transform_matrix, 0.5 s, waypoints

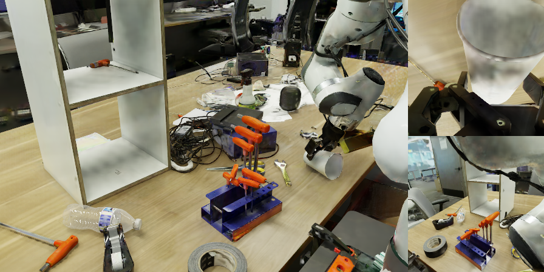R 403 -445 48, 39 -13 -91, 32 95 0, 67. Camera -33 558 634, 62 -65 -45, -72 -69 0
matrix: -0.865 0.321 0.386 0.403 0.294 0.947 -0.129 -0.445 -0.407 0.002 -0.914 0.048; gripper: 0.067

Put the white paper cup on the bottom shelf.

matrix: -0.866 0.325 0.381 0.401 0.297 0.946 -0.131 -0.449 -0.403 -0.001 -0.915 0.041
